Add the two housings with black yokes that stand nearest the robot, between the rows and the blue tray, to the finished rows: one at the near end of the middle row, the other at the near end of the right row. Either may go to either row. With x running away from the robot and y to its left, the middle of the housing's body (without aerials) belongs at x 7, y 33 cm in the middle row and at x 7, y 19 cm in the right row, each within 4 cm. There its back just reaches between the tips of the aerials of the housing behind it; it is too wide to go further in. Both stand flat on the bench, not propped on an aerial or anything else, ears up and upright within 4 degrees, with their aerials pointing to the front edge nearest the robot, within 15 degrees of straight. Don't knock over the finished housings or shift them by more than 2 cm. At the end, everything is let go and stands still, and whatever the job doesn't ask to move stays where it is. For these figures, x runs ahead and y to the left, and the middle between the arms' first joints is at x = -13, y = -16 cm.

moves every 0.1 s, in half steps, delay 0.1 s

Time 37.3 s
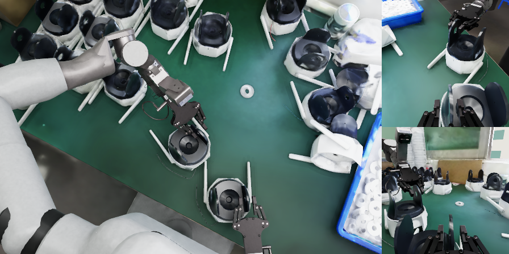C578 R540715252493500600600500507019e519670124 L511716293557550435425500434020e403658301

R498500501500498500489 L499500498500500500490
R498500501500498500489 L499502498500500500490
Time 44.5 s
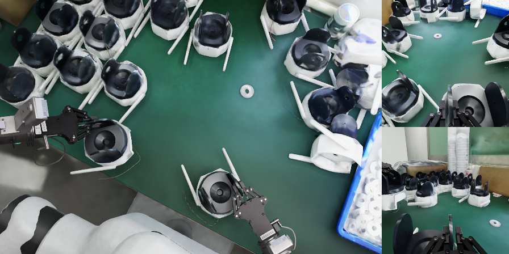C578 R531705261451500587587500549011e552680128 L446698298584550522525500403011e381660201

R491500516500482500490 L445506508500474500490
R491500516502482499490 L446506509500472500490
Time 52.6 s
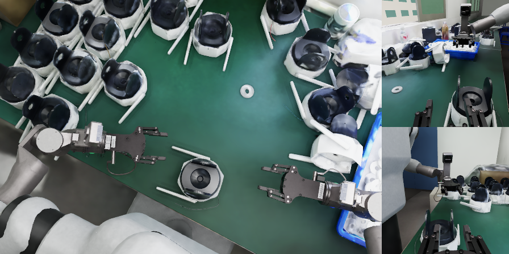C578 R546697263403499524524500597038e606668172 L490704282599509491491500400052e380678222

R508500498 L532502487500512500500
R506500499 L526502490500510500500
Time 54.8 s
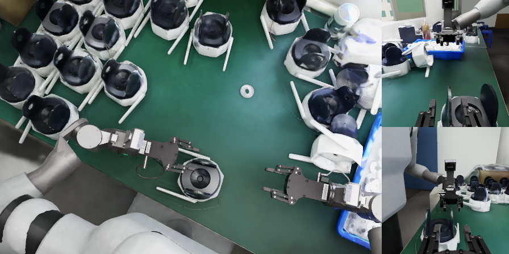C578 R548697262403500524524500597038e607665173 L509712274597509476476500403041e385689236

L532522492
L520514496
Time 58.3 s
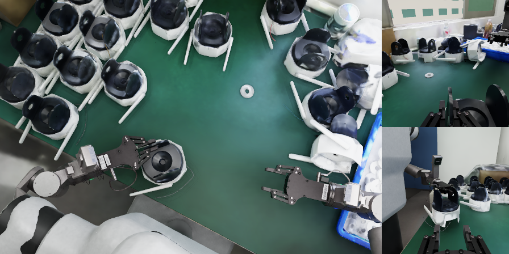C578 R548697262403500524524500597038e607665173 L482707286593509536536500407012e385663198

L428504514498462501490e556460423
L427502513498462501490e563464429
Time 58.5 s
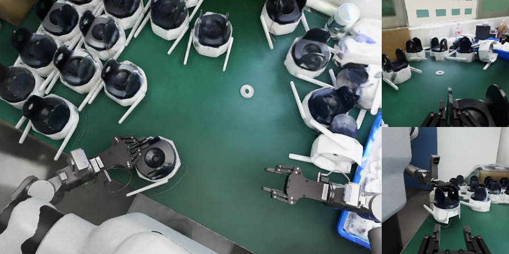C578 R548697262403500524524500597038e607665173 L476706287588508547547500412012e388660192

L424502512500460500490
L425502509500460500490
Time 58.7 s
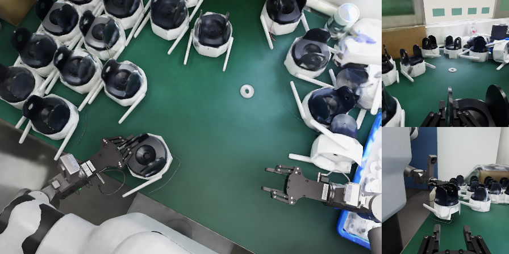C578 R548697262403500524524500597038e607665173 L468706289581508558559500419012e395656185

L425506505498462501490
L425504500498464501490
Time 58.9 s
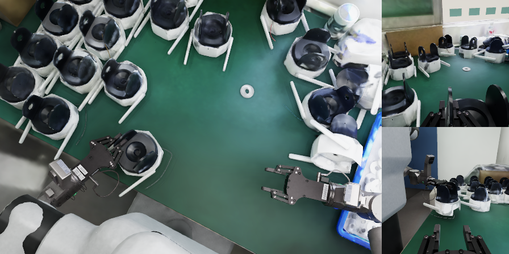C578 R548697262403500524524500597038e607665173 L460706290572508569569501428012e400652180

L453504498497478499490e509472491
L454504496497478499490e502470495
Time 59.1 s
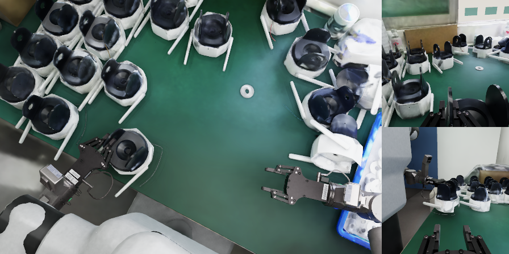C578 R548697262403500524524500597038e607665173 L453706290563508577577500437012e404649177

L442504491500472500490
L454506491498478501490
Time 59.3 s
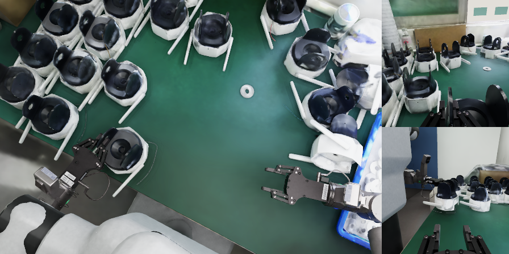C578 R548697262403500524524500597038e607665173 L448706290557508582582500443012e404646177

L453506498498480501490e494480501
L438504507500476500490e489484504
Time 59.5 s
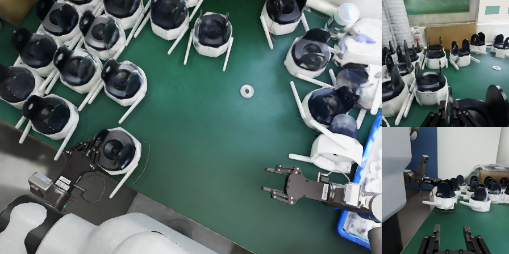C578 R548697262403500524524500597038e607665173 L443706290549508587587500451012e406644175

L443508504499480498490
L442506516500484500490
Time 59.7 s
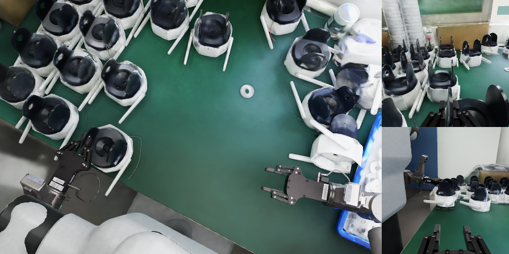C578 R548697262403500524524500597038e607665173 L437707291542508590591500458012e405643176

L445506524500488500490
L456504524501492502490
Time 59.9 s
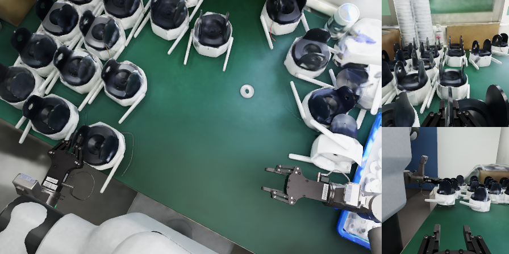C578 R548697262403500524524500597038e607665173 L431707293537508593593499463012e405643176

L479518516e476516515
L494526510e476522515
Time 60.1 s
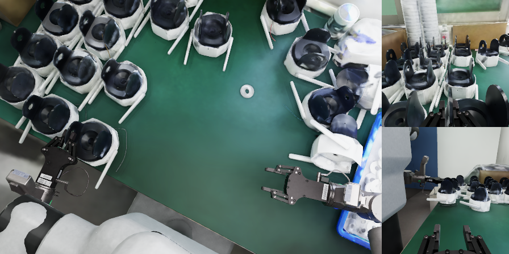C578 R548697262403500524524500597038e607665173 L427708295534508594594500466012e403645177

L503528505
L502520508
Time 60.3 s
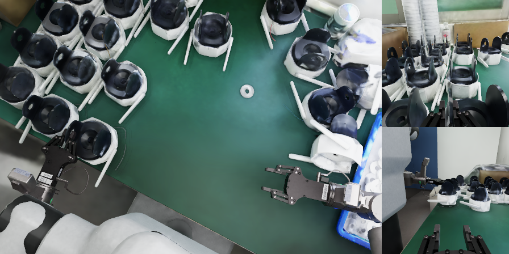C578 R548697262403500524524500597038e607665173 L426711296534509594594500466012e401647179

L503514510
L503512510
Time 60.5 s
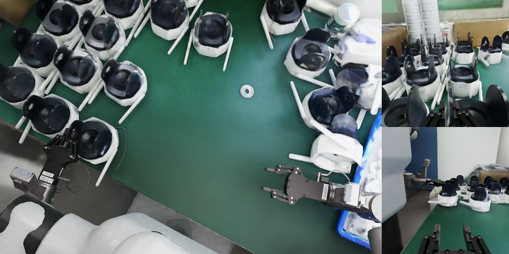C578 R548697262403500524524500597038e607665173 L426713297534508594594500466012e401649179

L502512508
L501508506e485506510
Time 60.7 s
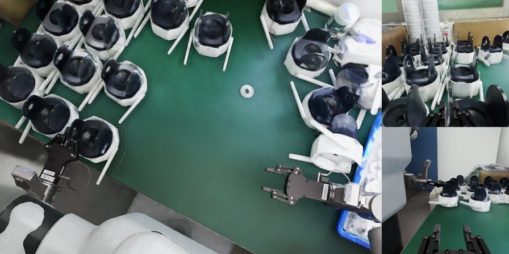C578 R548697262403500524524500597038e607665173 L426714298534508594594500466012e400650180

L502510504e485504510
L504514500
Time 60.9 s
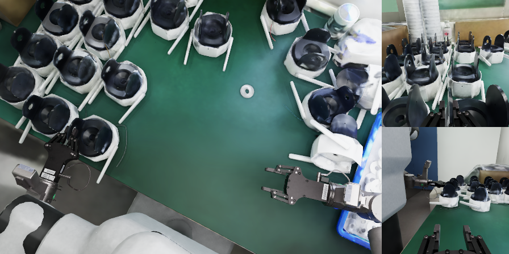C578 R548697262403500524524500597038e607665173 L426714298534508594594500466012e399651181

L502510499
hold
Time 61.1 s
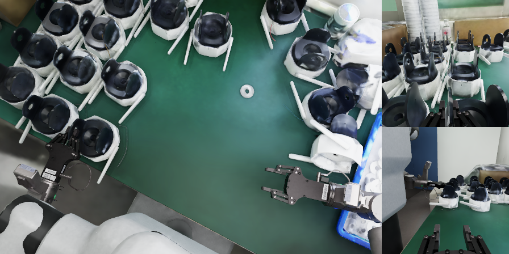C578 R548697262403500524524500597038e607665173 L426715298534508594594500466012e398652181

hold
hold
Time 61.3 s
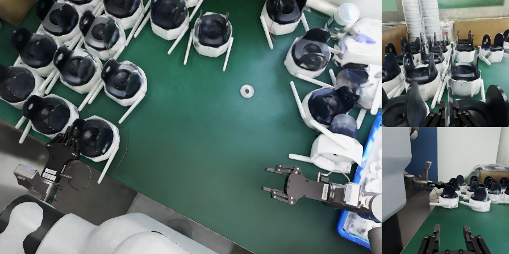C578 R548697262403500524524500597038e607665173 L426716298534508594594500466012e398652181

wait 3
L502502499498500501524
L502502499498500501524
L500500500500500500519
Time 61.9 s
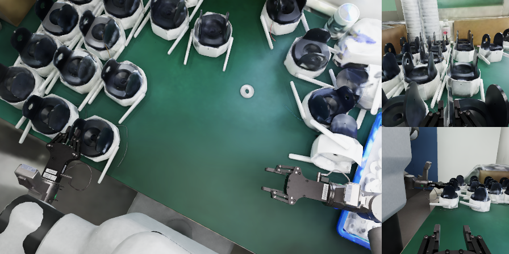C578 R548697262403500524524500597038e607665173 L427716298534509594594500465023e398652181

L500498500500500500505
hold
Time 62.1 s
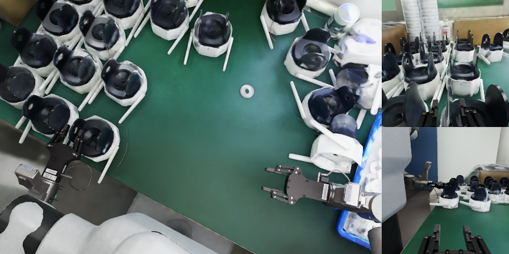C578 R548697262403500524524500597038e607665173 L427716298534508594594500465034e398652181

hold
hold
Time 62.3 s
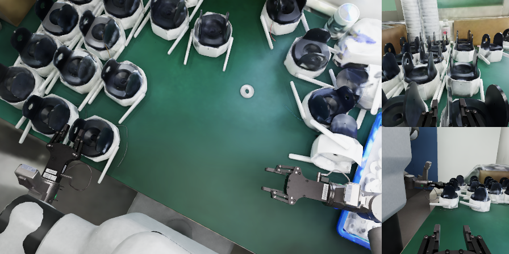C578 R548697262403500524524500597038e607665173 L427716298534509593594500465035e398652181

L498486496504500498500
L496472493
L495454487508500498500
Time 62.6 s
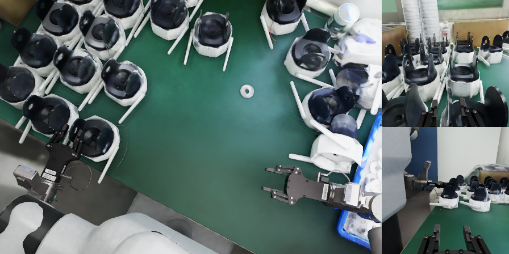C578 R548697262403500524524500597038e607665173 L427714298535507594594500465035e398651181

L493440483511500496500
L492450486508500498500
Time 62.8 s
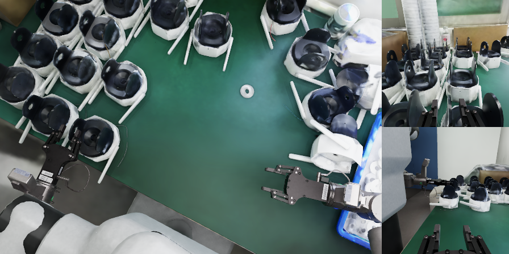C578 R548697262403500524524500597038e607665173 L426708296535503594594500465035e398647180

L495462487506500499500
L496480493
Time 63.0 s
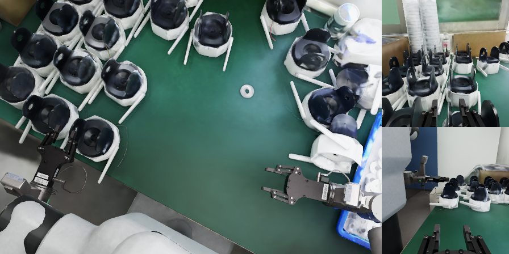C578 R548697262403500524524500597038e607665173 L426704295535500594594500465035e399644180

L497494499
hold
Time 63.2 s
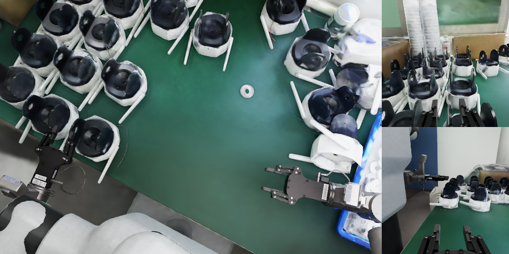C578 R548697262403500524524500597038e607665173 L425702294535499594594500465035e399643180

hold
hold
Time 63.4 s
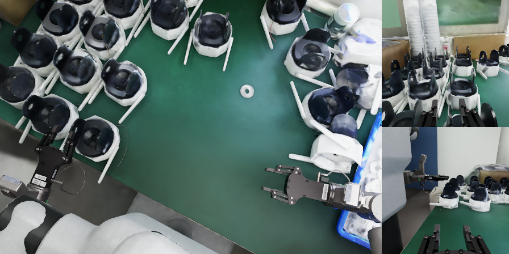C578 R548697262403500524524500597038e607665173 L425702295535499594594500465035e399643180

hold
hold
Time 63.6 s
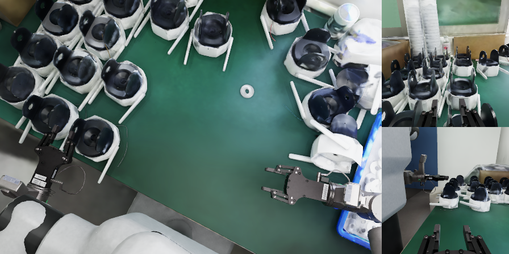C578 R548697262403500524524500597038e607665173 L425702295535499594594500465035e399643180

hold
hold
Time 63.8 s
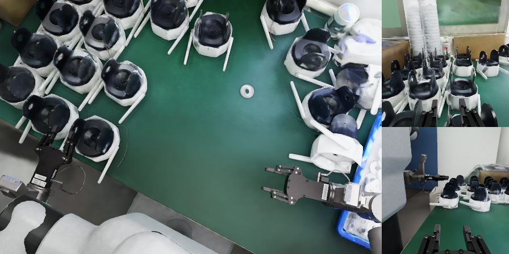C578 R548697262403500524524500597038e607665173 L425702295535499594594500465035e399643180

hold
hold
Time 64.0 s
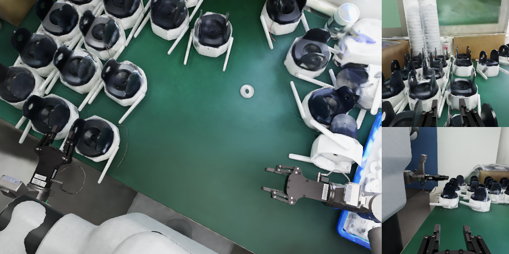C578 R548697262403500524524500597038e607665173 L425702295535499594594500465035e399643179

hold
hold
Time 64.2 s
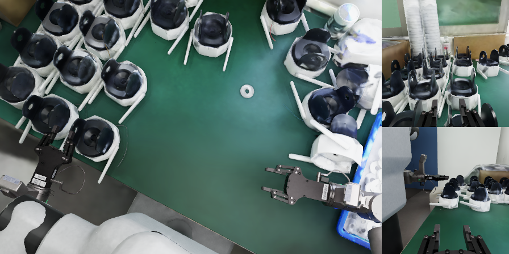C578 R548697262403500524524500597038e607665173 L425702295535499594594500465035e399643179

hold
hold
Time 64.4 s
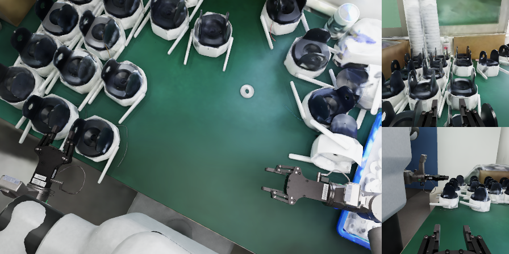C578 R548697262403500524524500597038e607665173 L425702295535499594594500465035e399643179

done
